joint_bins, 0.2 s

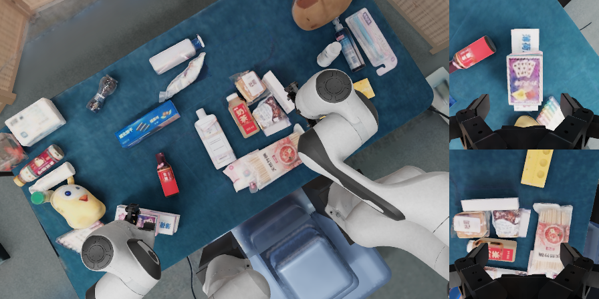R joints 8 -38 -2 -156 -1 118 50, 335 -208 277, 0 0 -100, -100 -6 0, 85. L joints 8 -37 13 -161 10 125 100, 307 368 235, 0 0 -100, -74 67 0, 85. Camera 316 59 1367, 4 -3 -100, -54 -84 0

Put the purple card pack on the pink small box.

done
